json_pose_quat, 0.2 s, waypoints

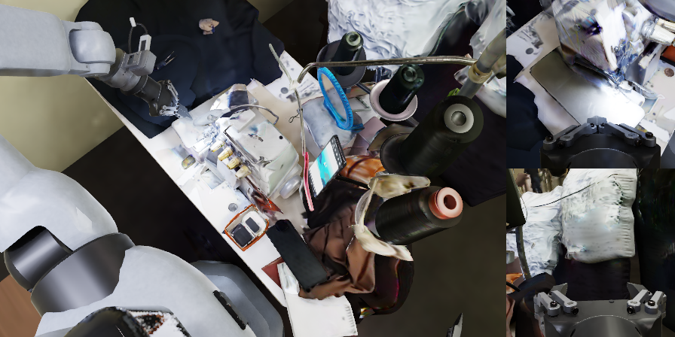R 413 -319 241, 91 29 -29, 30 -96 -3, 90. L 311 416 105, 35 -41 -85, -77 -64 -1, 0. Camera 138 -16 973, 22 25 -94, 75 -67 0
{"right": {"position": [0.413, -0.319, 0.241], "rotation": [0.100, -0.796, -0.112, -0.587], "gripper": 0.090}, "left": {"position": [0.311, 0.416, 0.105], "rotation": [0.116, 0.869, -0.409, 0.253], "gripper": 0.000}}

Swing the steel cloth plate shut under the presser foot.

{"left": {"position": [0.306, 0.405, 0.102], "rotation": [0.120, 0.871, -0.407, 0.247]}}
